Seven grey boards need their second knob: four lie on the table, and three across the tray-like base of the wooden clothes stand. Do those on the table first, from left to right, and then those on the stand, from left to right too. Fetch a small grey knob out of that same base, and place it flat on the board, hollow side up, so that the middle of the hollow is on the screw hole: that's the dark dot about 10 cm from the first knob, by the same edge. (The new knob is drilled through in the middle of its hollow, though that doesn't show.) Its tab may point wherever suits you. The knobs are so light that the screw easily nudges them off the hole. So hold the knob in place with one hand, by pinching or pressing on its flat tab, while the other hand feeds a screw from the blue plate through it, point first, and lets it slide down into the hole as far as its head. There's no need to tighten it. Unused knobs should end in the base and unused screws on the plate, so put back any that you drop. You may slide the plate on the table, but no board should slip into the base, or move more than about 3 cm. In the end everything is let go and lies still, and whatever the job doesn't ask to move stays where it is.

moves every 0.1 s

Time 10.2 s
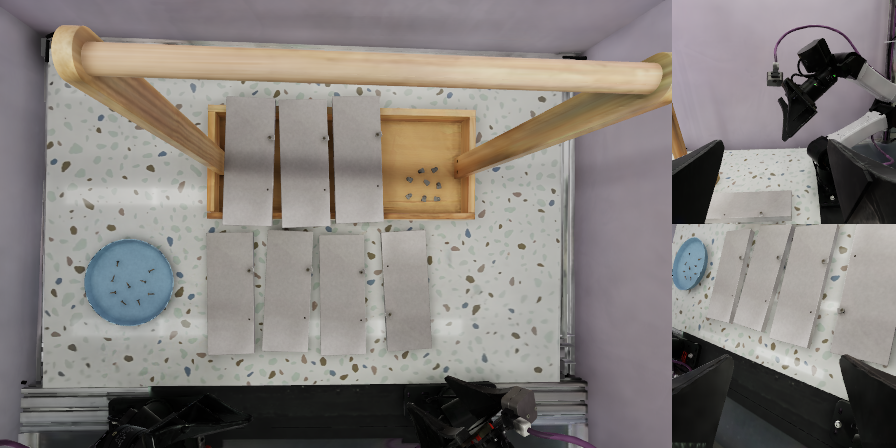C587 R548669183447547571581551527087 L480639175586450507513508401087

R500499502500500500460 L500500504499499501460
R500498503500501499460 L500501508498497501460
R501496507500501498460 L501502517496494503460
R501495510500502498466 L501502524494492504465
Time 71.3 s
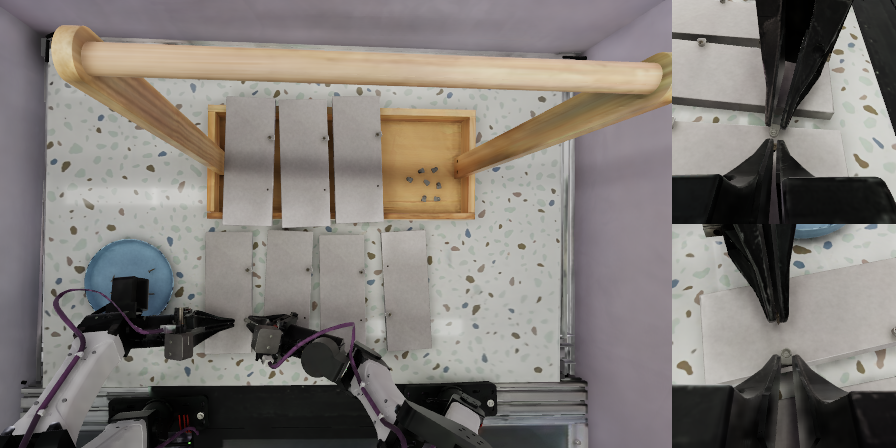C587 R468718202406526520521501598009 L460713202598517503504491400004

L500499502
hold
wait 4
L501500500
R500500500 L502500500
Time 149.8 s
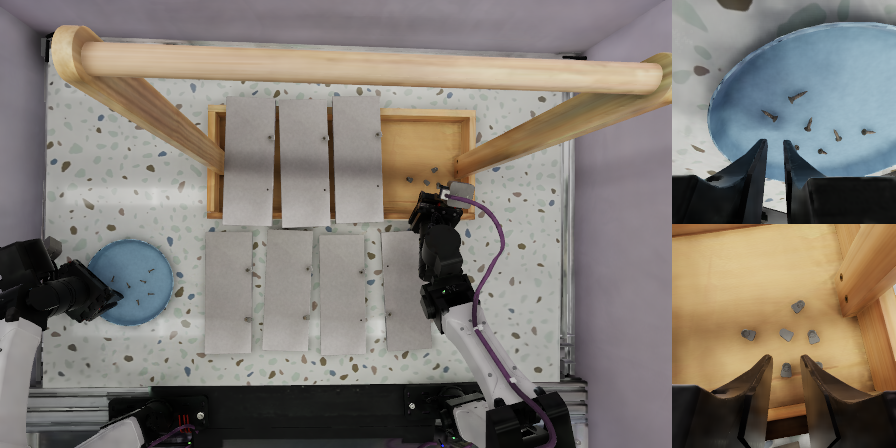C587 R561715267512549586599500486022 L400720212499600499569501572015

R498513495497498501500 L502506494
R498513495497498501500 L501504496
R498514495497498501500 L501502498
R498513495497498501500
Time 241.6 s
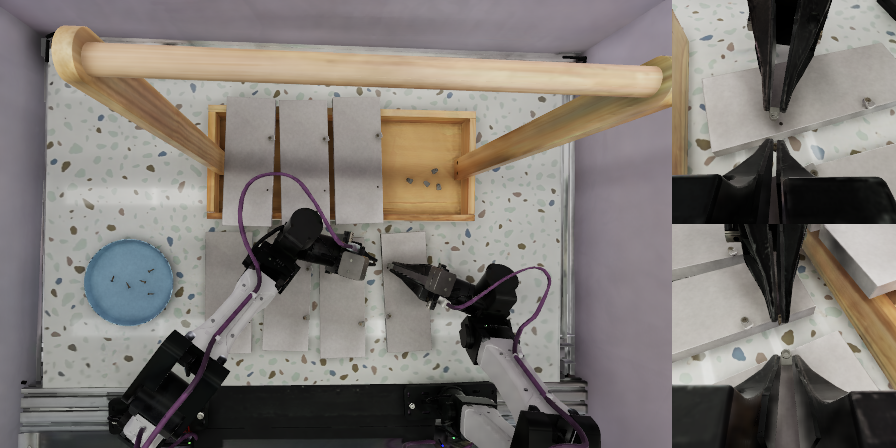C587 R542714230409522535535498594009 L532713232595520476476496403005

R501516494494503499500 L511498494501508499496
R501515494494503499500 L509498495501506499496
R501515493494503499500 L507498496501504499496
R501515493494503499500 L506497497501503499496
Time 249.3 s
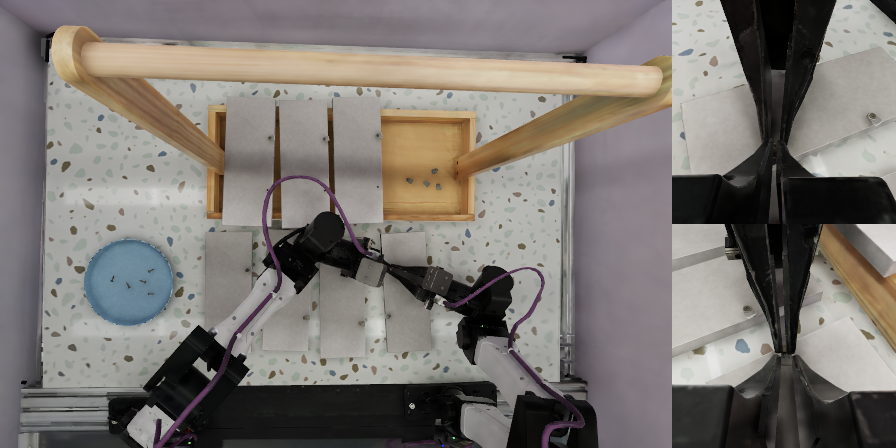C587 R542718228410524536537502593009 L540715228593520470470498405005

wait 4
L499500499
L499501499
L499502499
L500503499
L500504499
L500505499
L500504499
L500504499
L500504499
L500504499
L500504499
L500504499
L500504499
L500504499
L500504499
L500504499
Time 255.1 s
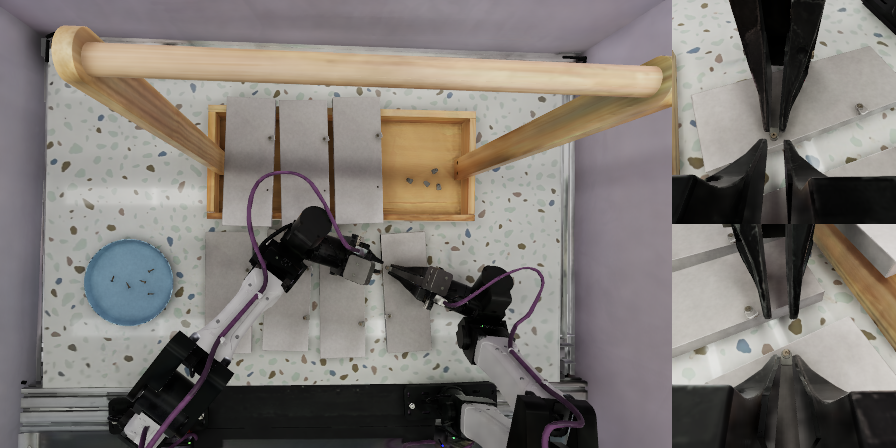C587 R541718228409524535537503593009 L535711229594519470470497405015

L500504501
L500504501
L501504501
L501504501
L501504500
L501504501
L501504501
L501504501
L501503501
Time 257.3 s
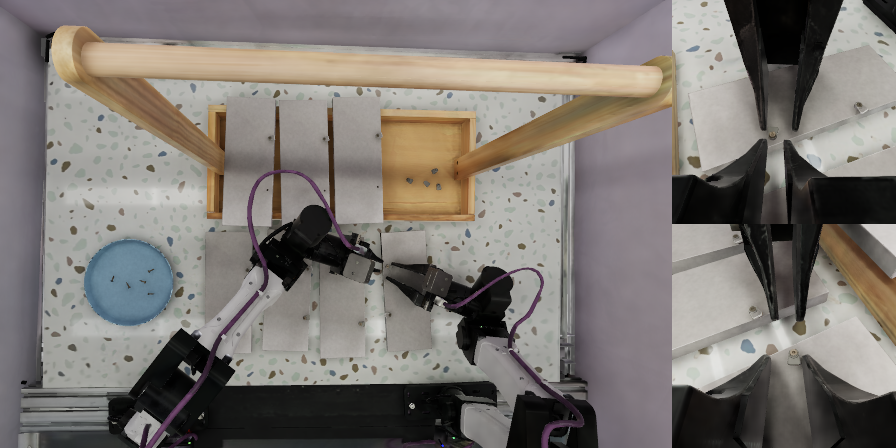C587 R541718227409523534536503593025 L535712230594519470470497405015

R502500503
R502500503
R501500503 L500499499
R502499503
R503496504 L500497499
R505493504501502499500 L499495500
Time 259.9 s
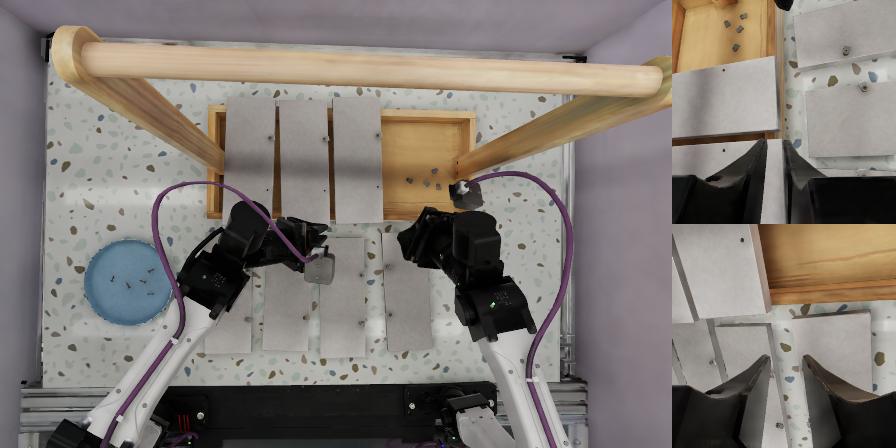C587 R546697246475584548591537483026 L504693248586548515502527404015

R507486521486546498500 L417517499512486532500
R509488521488547496500 L416518494510488533500
R512490522491548493500 L415519487507491533500
R514491522494548491500 L415519483504493534500
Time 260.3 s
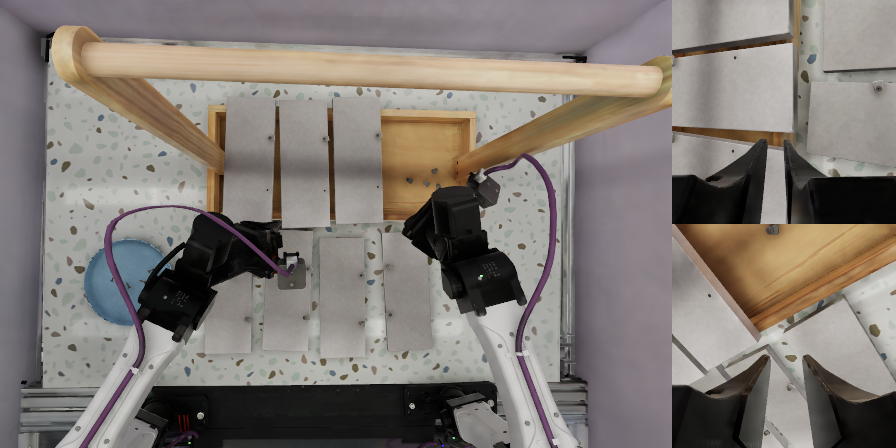C587 R550695251504592539579521442026 L482695248569566530505538407015

R518494522498547487500 L416520477502496534500
R521495522501547485500 L417522472499497534500
R526498524505545481500 L418524466496499533500
R529499526508543477500 L419523463494501533500
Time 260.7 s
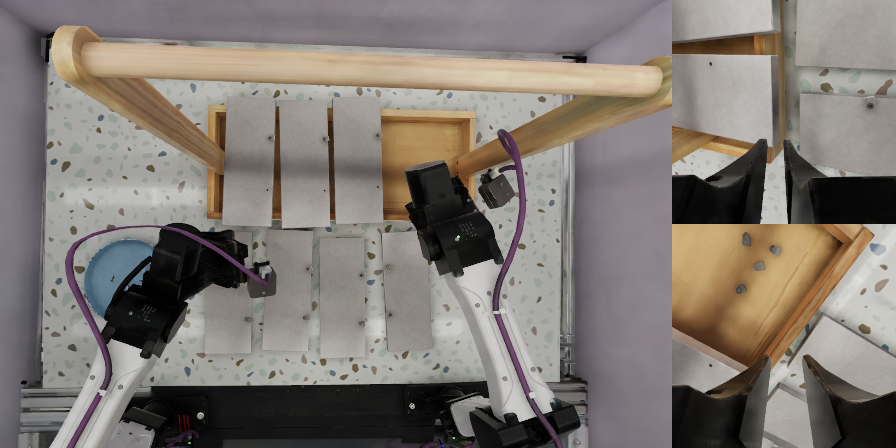C587 R556696257537589528552505415026 L461698244548581534498539408015

R531502526510538475500 L421523459491503532500
R532502526512534474500 L422524456488505531500
R531505522512528476500 L424525453485506530500
R529505521512524478500 L425526450482507529500
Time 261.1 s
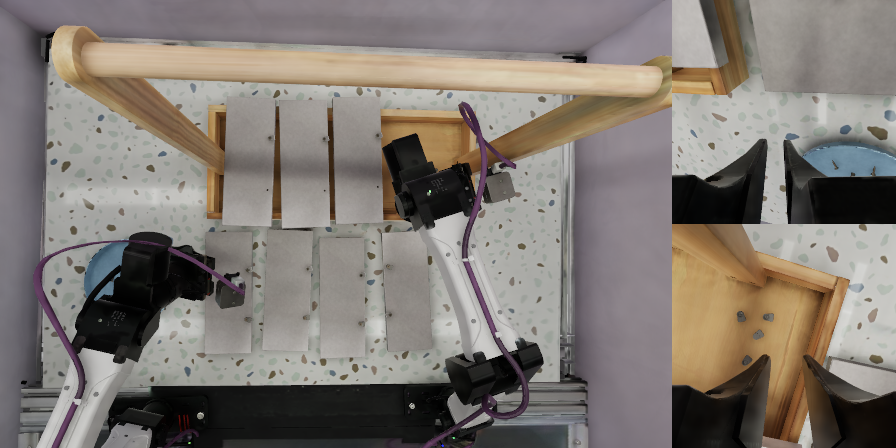C587 R564700264566573517526499403026 L441703236527593527489530405015

R521511519510517484500 L430527450481509527500
R514516519508512488500 L435527451480510524500
R507524515506508493500 L445529455481510520500
R501528515504506497500 L453530460481509518500
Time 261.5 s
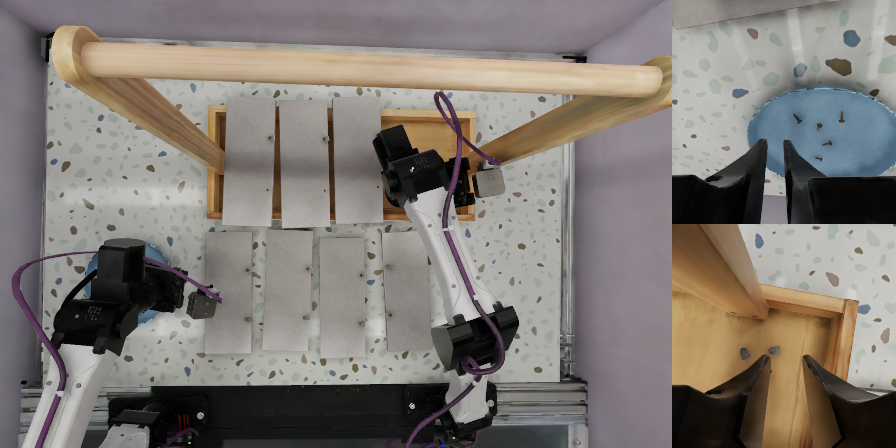C587 R569707267577562512517497401026 L424709228511598514481516403015

R499531514504504500500 L465532466483508514500
R498532516504503502500 L473532470484507511500
R498527515504503503500 L481528475488506508500
R499524515505503503500 L486523481491505507500
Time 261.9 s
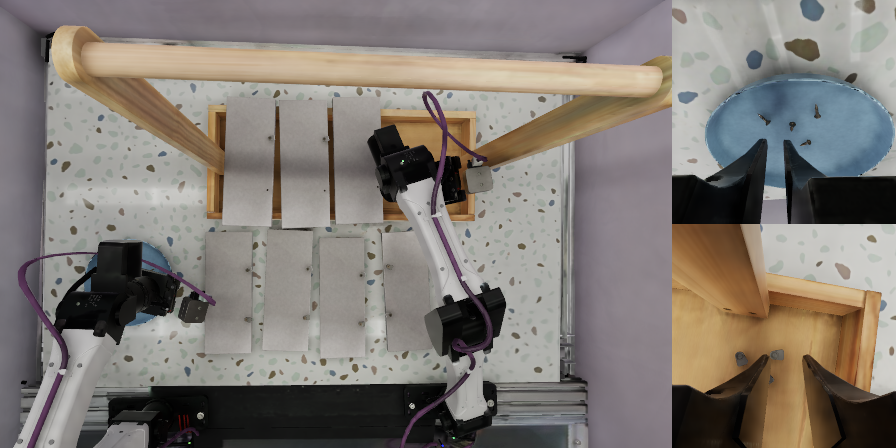C587 R569715269579561509516494401026 L418717223504600503476504403015

R501518513505503503500 L490518485494504505500
R501511513506503503500 L492514487495503505500
R501505512507503504500 L492511486495502504500
R501504511506503503500 L492509485494502504500
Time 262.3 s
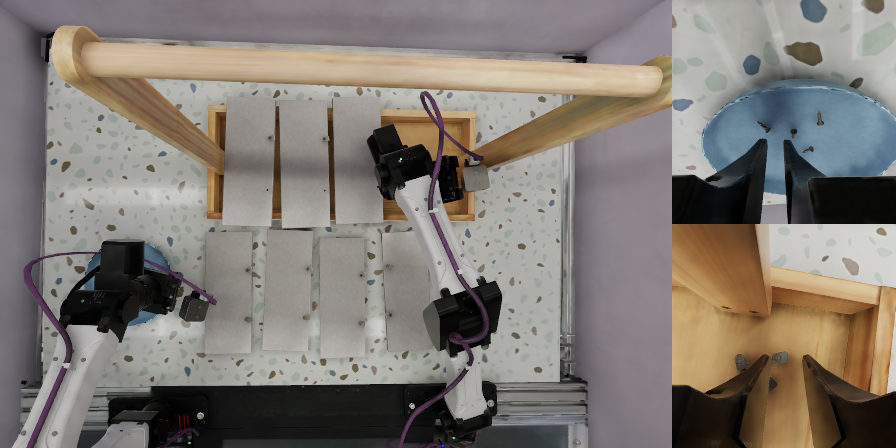C587 R569718269579561509516494401026 L417719224503600504475505403015

R500504510506502503500 L493508484494502504500
R500504509505502503500 L493508482493502504500
R500504509505502503500 L493507482493502504500
R500503507504502503500 L493507482493502504500
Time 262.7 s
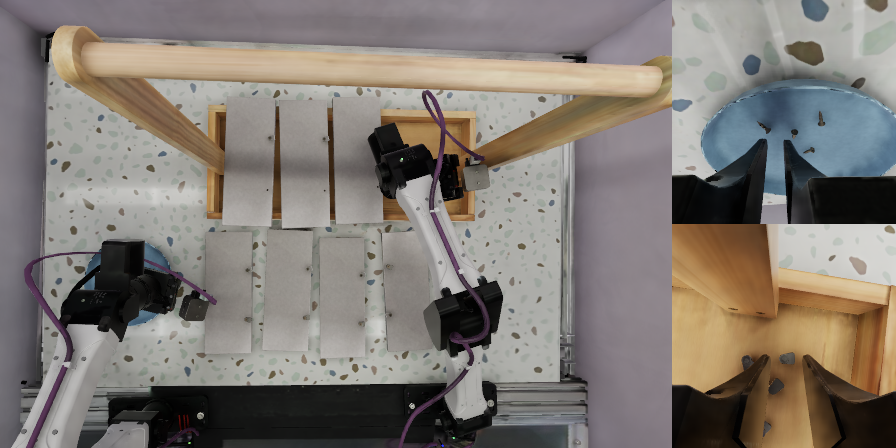C587 R569719271578561510515497401026 L417720224503600503474504403015

R500503505503502502500 L494506484494502504500
R499502503 L495504488495501503500
R498502501 L497502491496501502500
R497501501 L499500495
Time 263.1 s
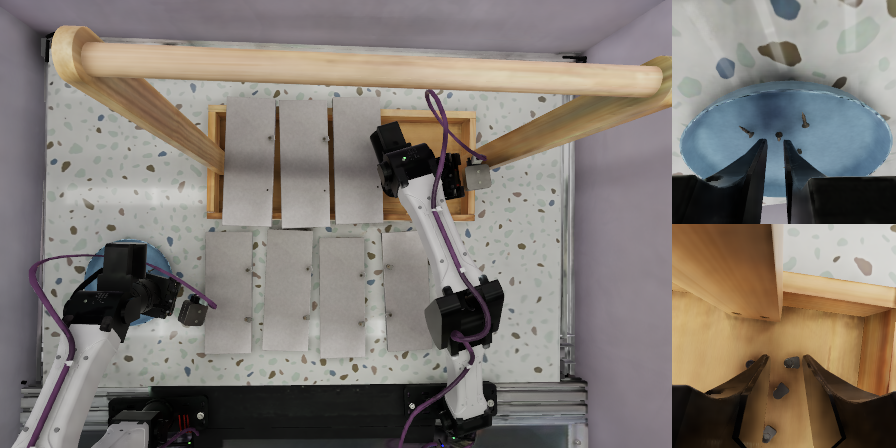C587 R570719272578561510514499401026 L416721221500600500473500404015

R497500500 L500500497
R498500500
R498500499
R498500499
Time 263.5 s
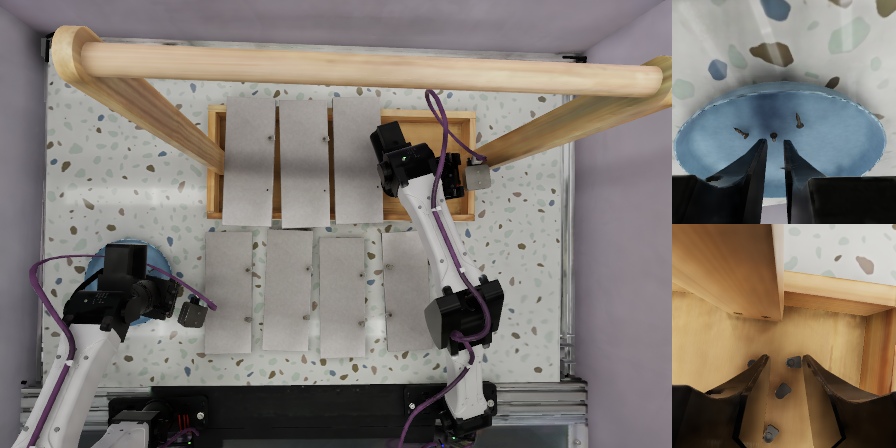C587 R570719272578562511514500401026 L415721220499600498473498404015

R498500499
hold
hold
hold
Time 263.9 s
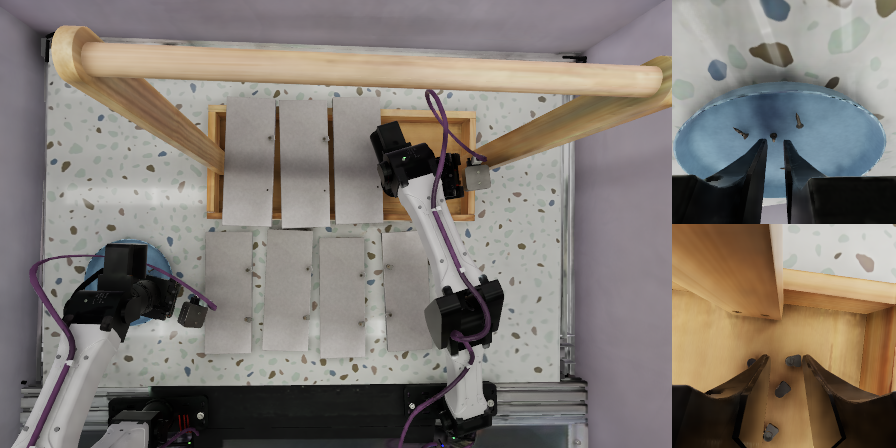C587 R569720272578562510513500401026 L415721220499600498473498404015

hold
L501500501
R500500499 L502500501
R500500498 L503501501501501500500
R500501497 L503502501
R499502496 L503503500501501500500
R499503495 L504504500
R499504494 L504504500
R500504494 L504504502
R500502495 L503504503
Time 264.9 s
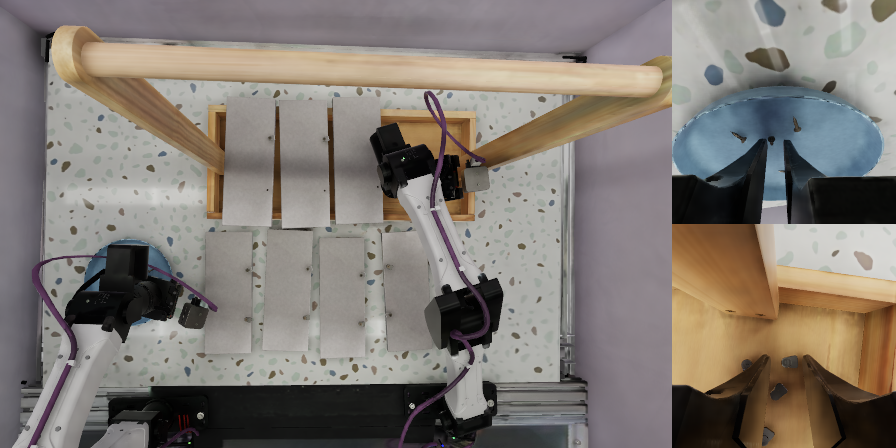C587 R570721271578562509513499401026 L416722220499600498472498404015

R500501497 L503505502
R500501497 L502506502
R500502497 L502506502
R500502497 L502505502
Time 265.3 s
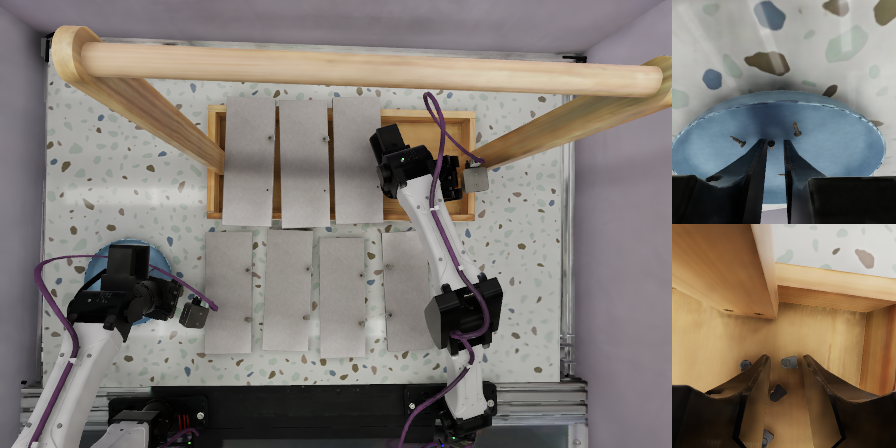C587 R570722271578562510513499401026 L416723219499600497472497404015

R500502497 L503504502
R500502497 L503503502
R500502497 L502503503
R500502497 L502502503
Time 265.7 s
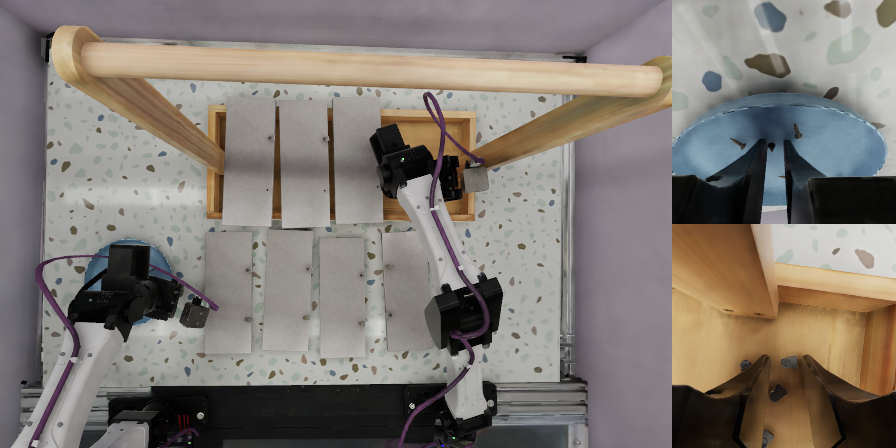C587 R570722271578562510513499401026 L416723220499600498472498404015

R500502497 L502502502
R500502497 L502502502
R500502497 L502501501
R500502497
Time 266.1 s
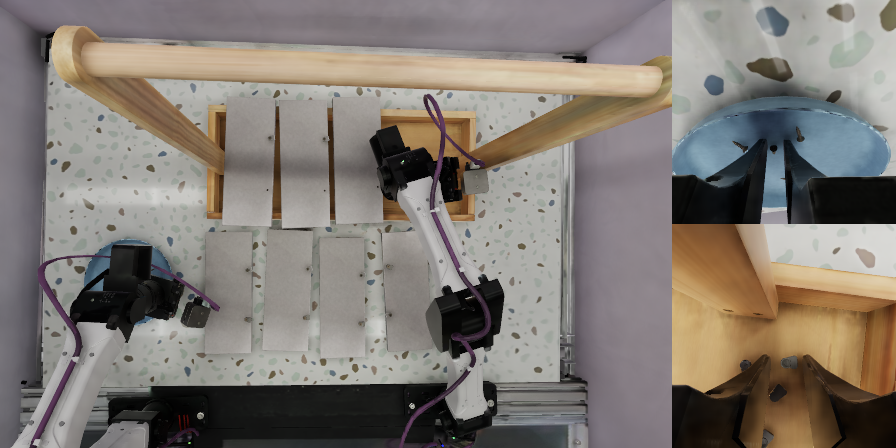C587 R570722271578562511513501401026 L416724220499600498471498404015

R500502497
R500502497
R500502497
R500502497
R500502498
R500502498
R500502498
R500502498 L500500499
R500501499 L499500499
R499501499498499501483 L499500500500500499485
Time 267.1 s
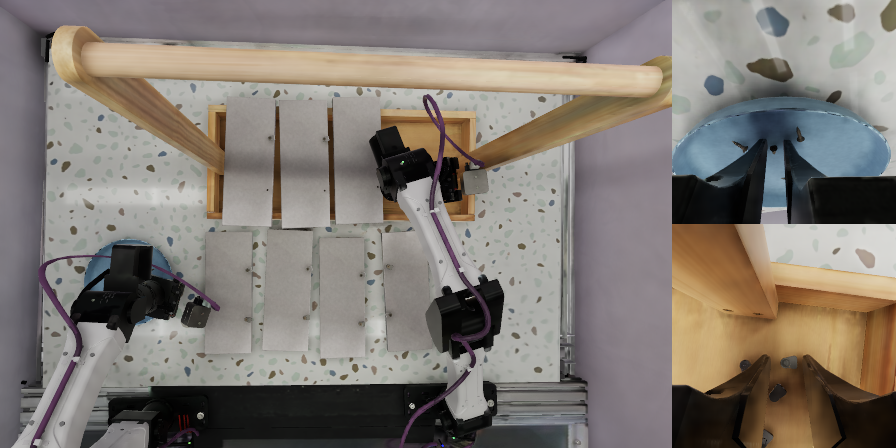C587 R570722271578562511513501401024 L416724220499600499472499404012

R499501499499499501483 L499500500500500499485
R499501500499499501487 L499500499499500499492
hold
hold
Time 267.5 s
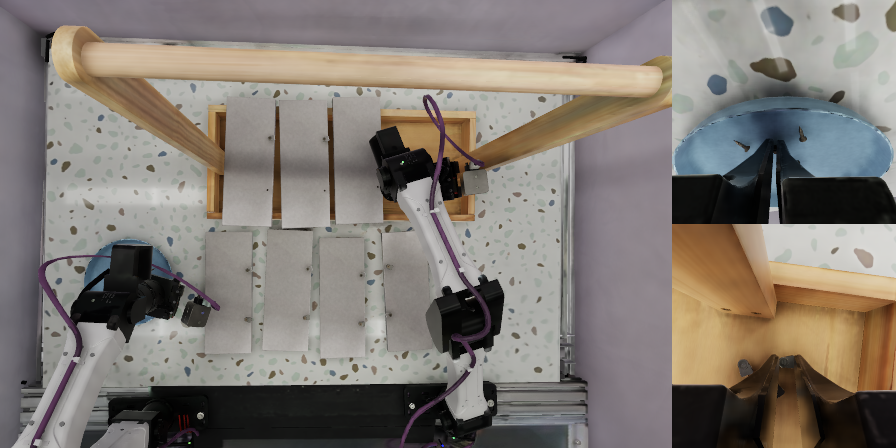C587 R570722271578562511514500401012 L416724220499600499472499404005

hold
hold
hold
hold
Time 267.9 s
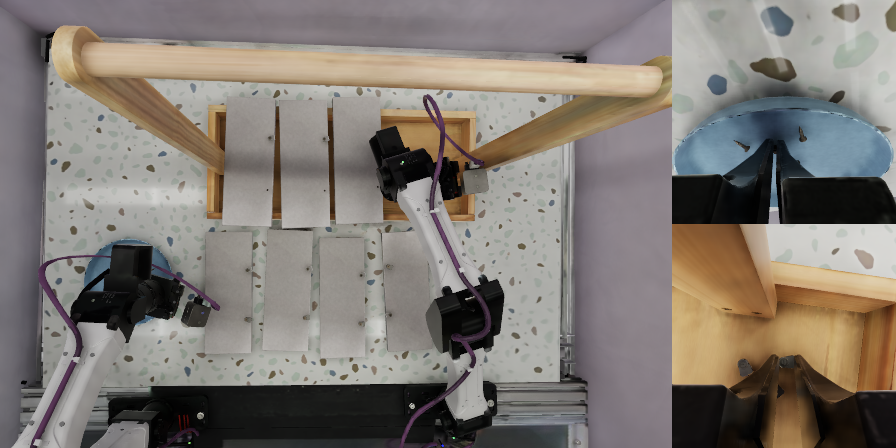C587 R570722271578562511514499401012 L416724220499600499472499404005

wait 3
L500499500
R500499501
R500496500 L500497499
R499493500 L500496500
R499483498502500500500 L500490499
R499473497503500500500 L500484498
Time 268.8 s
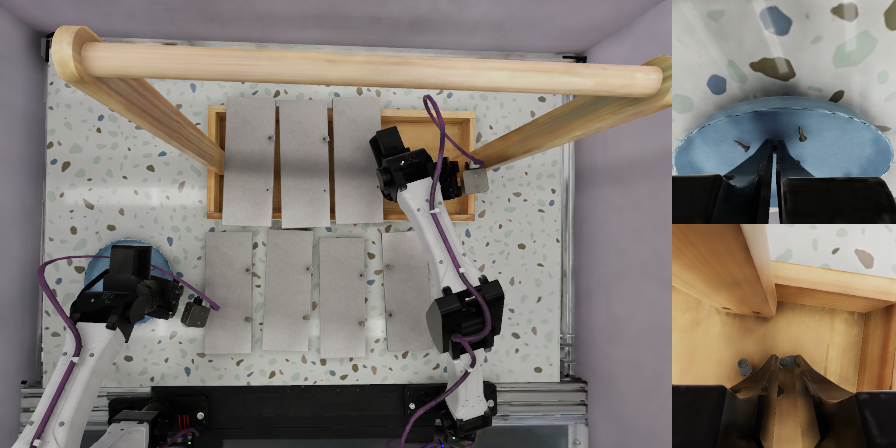C587 R569722270577563511514499401012 L416724220500600498471498404005

R499458494505501500500 L501474498
R501444494507501499500 L502464501502500500496
R502431495510500497500 L503454508506499499496
R503424496512500496500 L504450510509498498496
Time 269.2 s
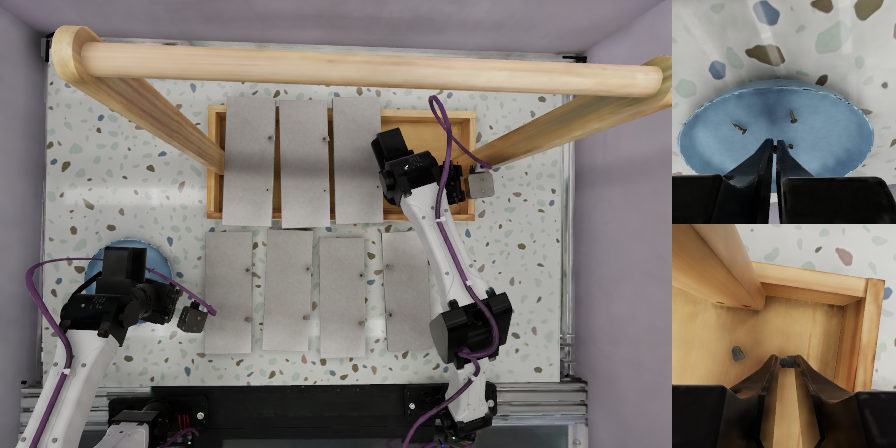C587 R567714267574566510514499401012 L417717219501600498471499404005

R502428497512500496500 L506451511510495496496
R501436499511499496500 L507454512511493494496
R495446504511496497500 L511459517513490491496
R489453508511494498500 L514463522515489489496
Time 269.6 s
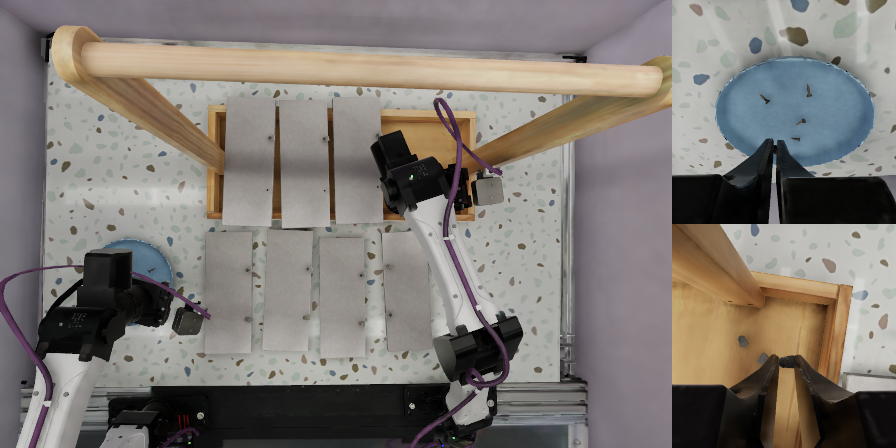C587 R565704265574566514516502401012 L420706222508599507475509404005

R479457511510489500500 L517467527517487486496
R472460514509484501500 L519469532518486484496
R464461517509480502500 L520470537519486483496
R460461519510478503500 L521469542520486482496
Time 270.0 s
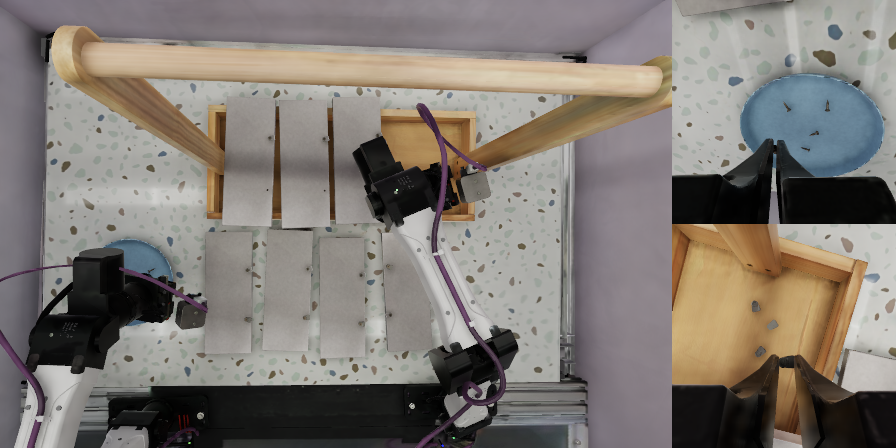C587 R555700266568569525531503405012 L424702226519597517488520403005

R470465517510482502500 L517471538518489485496
R469468517509481502500 L518470539518489484496
R467471516508480501500 L519468540518489482496
R473473515508484501500 L517469537516491484496
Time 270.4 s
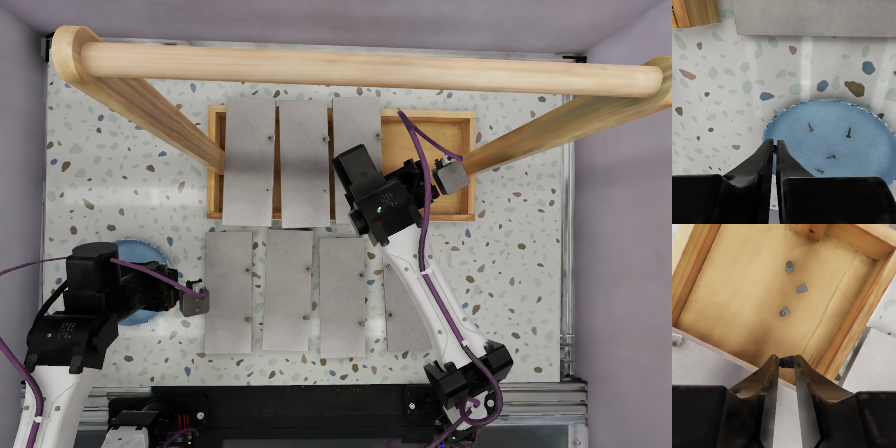C587 R544698268558573537549506413012 L429700232530591527500528404005

R469472514509482500500 L519468540516491482496
R465472513509480500500 L521467542516491481496
R472471513509484500500 L518470538514492483496
R467469514510482501500 L520471539513493481496
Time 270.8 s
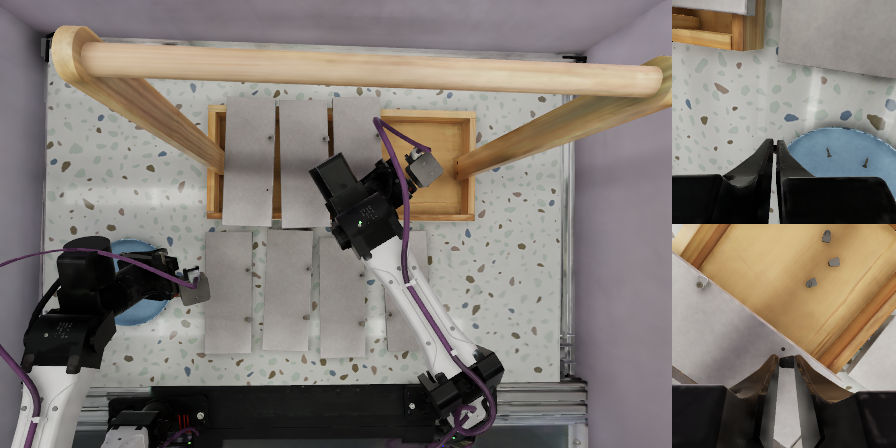C587 R533698268548575546566505425012 L434697238541584536511534407005

R465469514510481500500 L522471541512493479496
R472469513511485500500 L519473537511494482496
R469469512511483500500 L522472538511495480496
R464470510511481500500 L524470539511495479496
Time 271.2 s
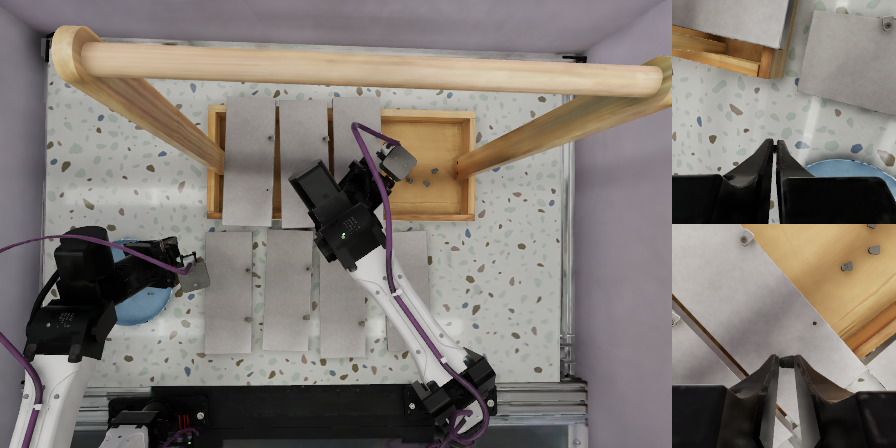C587 R523698268538575554579505439012 L439696244552576540522534408005

R471470511511485500500 L520470536510496482496
R466469511512483500500 L521470537509496480496
R463469511512481500500 L523469537509497478496
R471470511512485500500 L519470533509498481496
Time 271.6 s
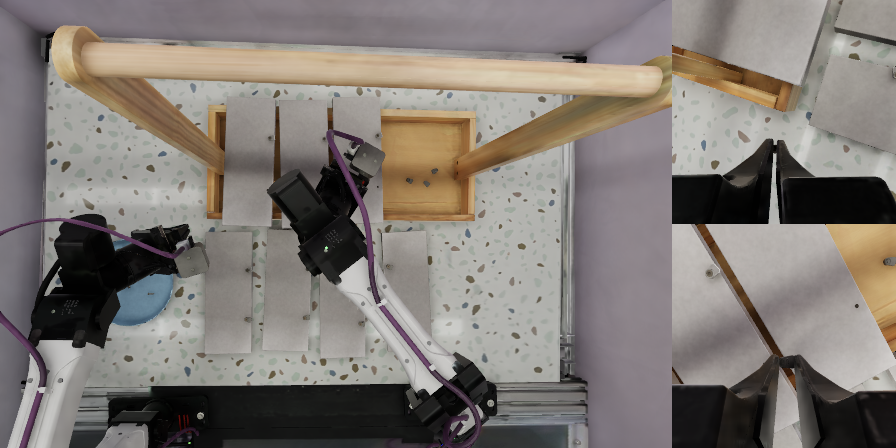C587 R513699268526575560590504456012 L444694249562566543531530410005

R466469510512484500500 L521470533508499479496
R462469508512482500500 L522469533507500477496
R470469510512486501500 L519469531507500481496
R465472508513484500500 L520470530506501479496
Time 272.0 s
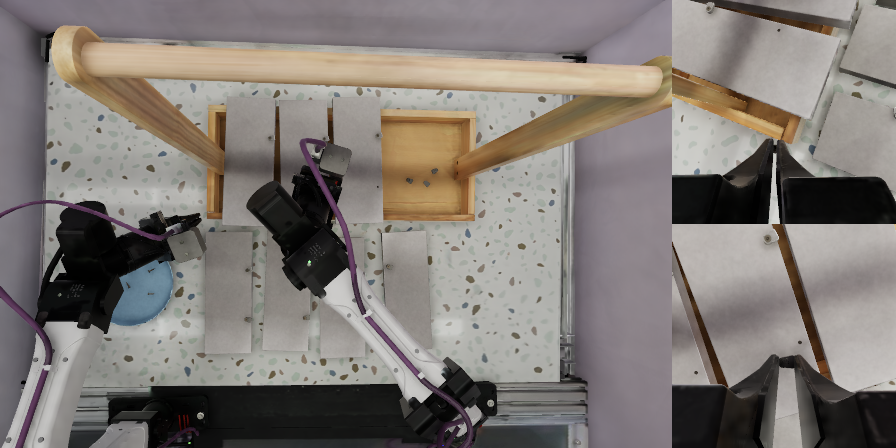C587 R502698266515574565597503475012 L449694254572555542536522410005

R463474507513482500500 L521470528505502478496
R470475508512486500500 L518470525506502481496
R466474508513485500500 L518473524504504480496
R462474507514484500500 L519473523504505479496
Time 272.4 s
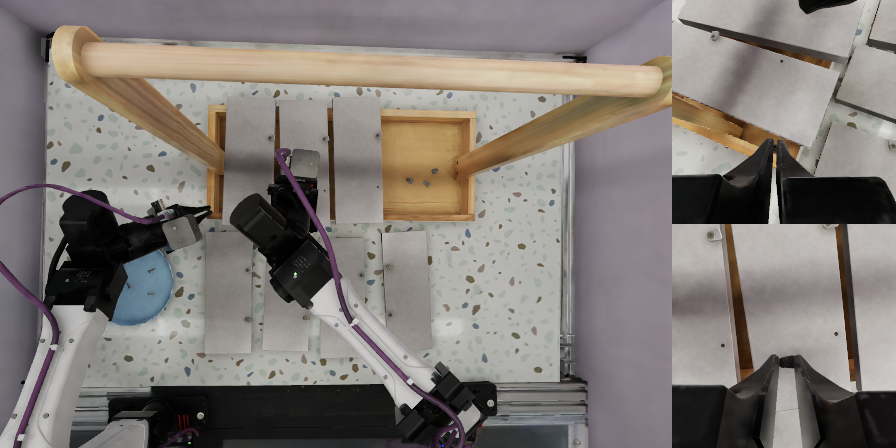C587 R493699265504573569600501493012 L454693258581543540538512408005

R462478507513484500500 L520476523502507478496
R463482505512485500500 L520480521501507478496
R474483509511491501500 L515478518503506484496
R481490511510495501500 L514480515505506486496
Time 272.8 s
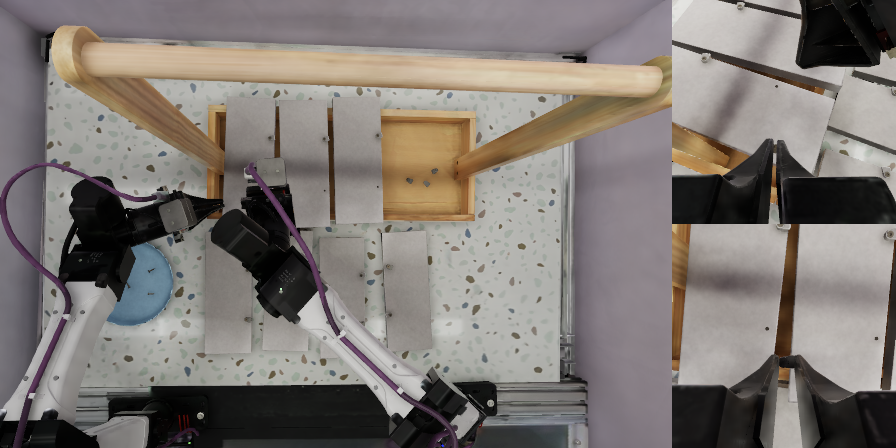C587 R484697262492570571599500511012 L459695260589531534536499407005

R486496513509497501500 L514482514505506488496
R489498512508499501500 L511483514506505490496
R492501513508501501500 L510489512505504492496
R493500514508502502500 L508489511506503494496
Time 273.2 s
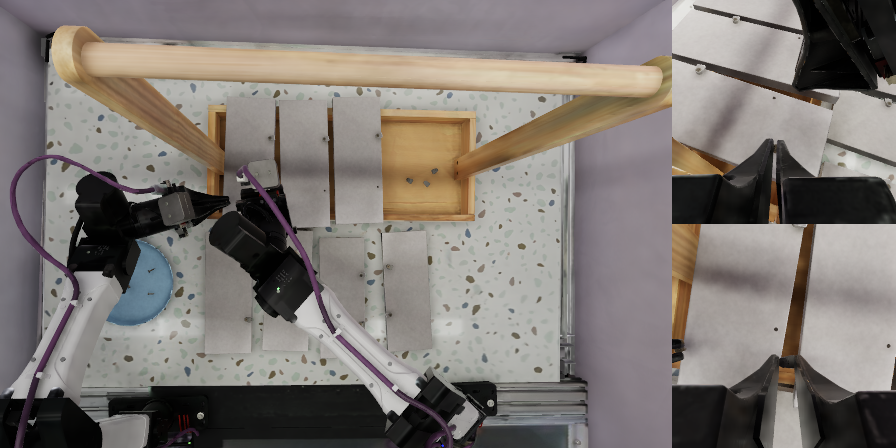C587 R482700263490569571599498516012 L461696262592524530532495406005

R494499514508503503500 L508489510506503495496
R494498514508504503500 L506492509505502496496
R494497514508504503500 L506494508505501497496
R494497514508504503500 L506495507505501498496
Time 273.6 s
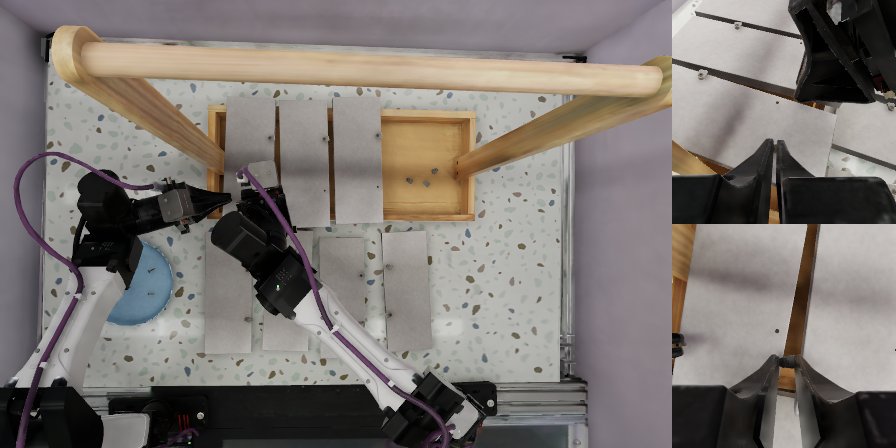C587 R482703263489569571599498517012 L462697263593521530532495405005

R495496513507504503500 L505494506505501499496
R495495513507504503500 L506496504504501499496
R495494513507504503500 L506497503503501499496
R495493513507504503500 L506497503504501499496
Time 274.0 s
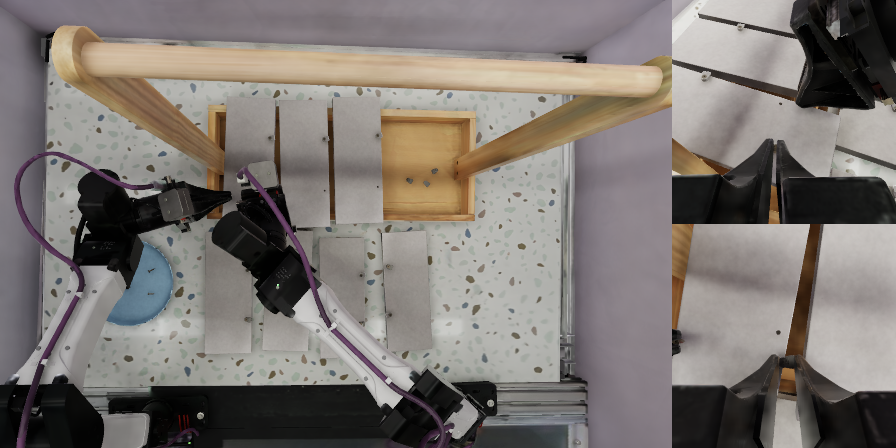C587 R481705263489569571598498517012 L462697264593520530532496405005

R496492513507505503500 L506496503503501499496
R496491513507505503500 L506496503503501499496
R496490512507505503500 L506495503503501499496
R496489512507505503500 L506494503504501499496
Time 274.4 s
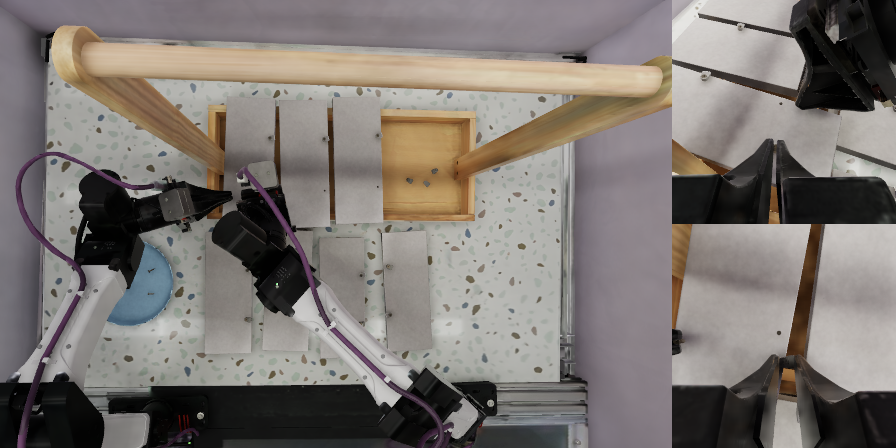C587 R481705263489569571598498517012 L462697264593520530532496405005

R496489512507505503500 L505495502503501499496
R497489512507505503500 L503496501
R498489510506504502500 L501498501
R499488508505504502500
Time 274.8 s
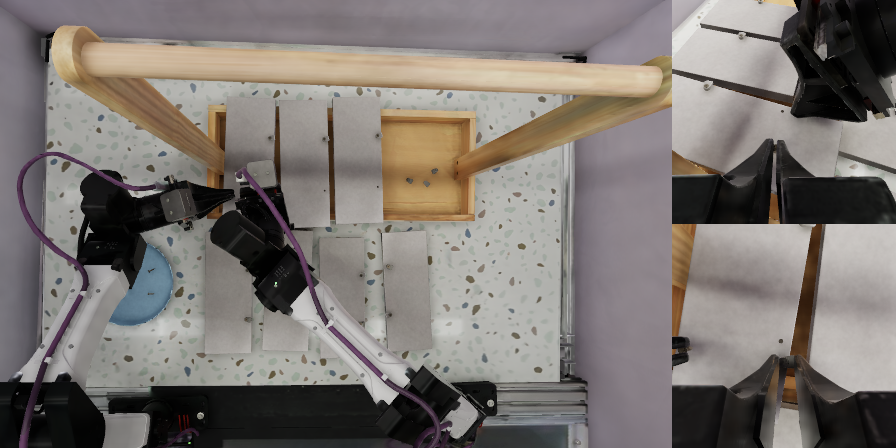C587 R481705265490567574599498515012 L463696265594518530531498405005

R499489506504503502500
R499492504502502502500
R499495502
R499497500
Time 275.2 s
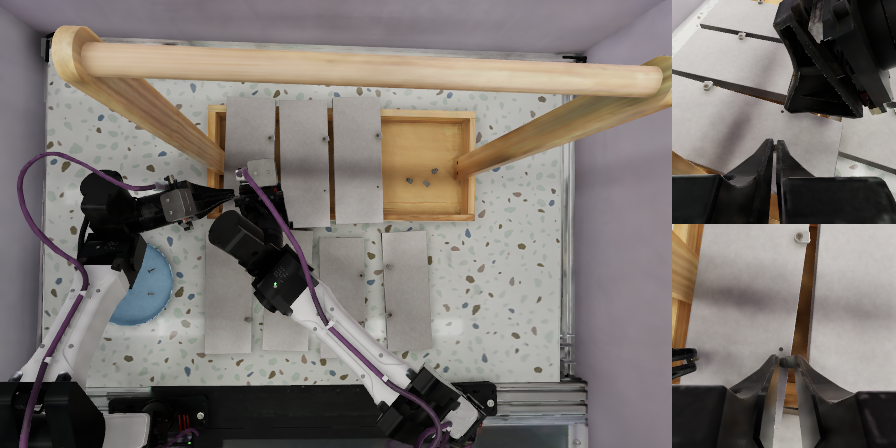C587 R480703266490564576599499513012 L463696265594518530531498405005

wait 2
R501501499
R501502499
R501502498
R501502498
R501502499
R501502499
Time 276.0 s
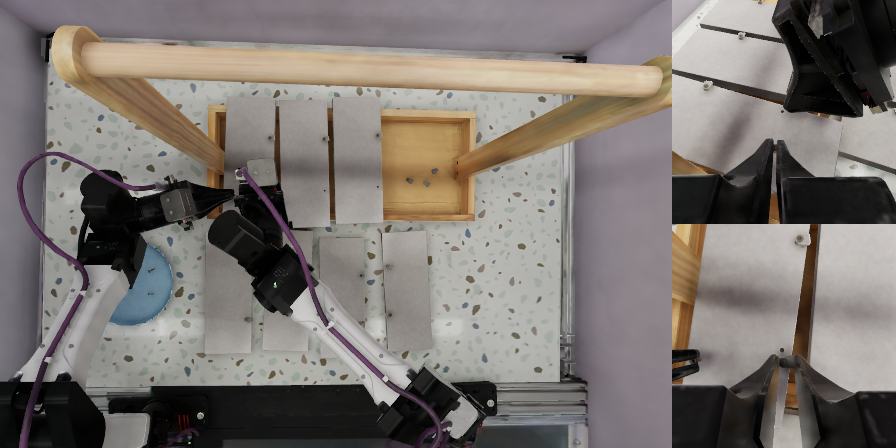C587 R480702266490564576599500513012 L463696265594518530531498405005

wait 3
R499500499
R499499499
R499498499
R499497500
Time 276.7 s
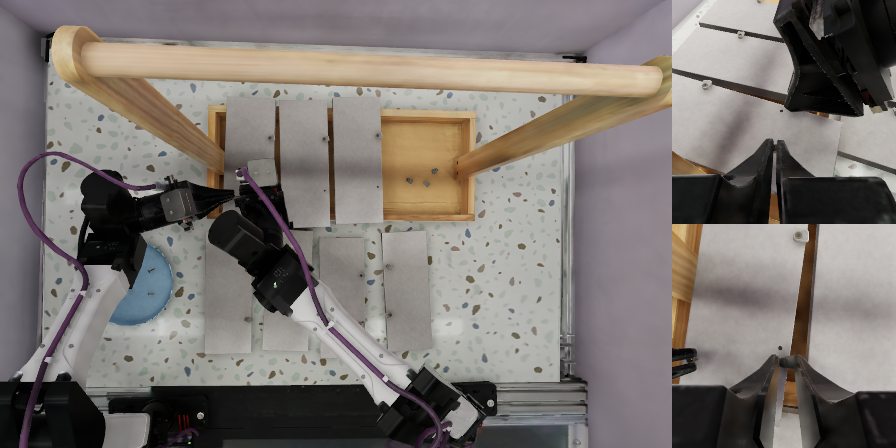C587 R481703266491565576599499513012 L463696265594518530531498405005

R498496501
R497495501
R496496502
R495499503500501500500
